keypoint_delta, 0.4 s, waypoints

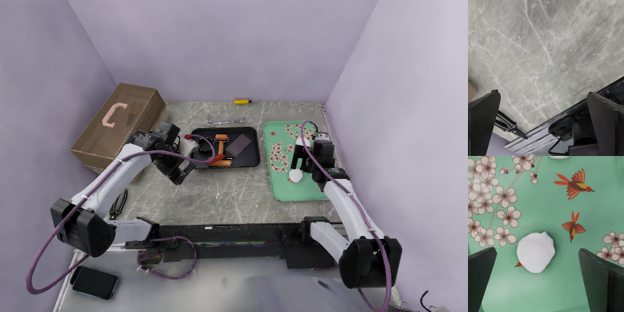R 321 743 406, 11 68 73, 99 0 -15, 90. L -221 708 332, 16 97 19, 76 0 -65, 90. Camera 862, 2 86 50, 100 -2 0

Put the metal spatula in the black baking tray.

done
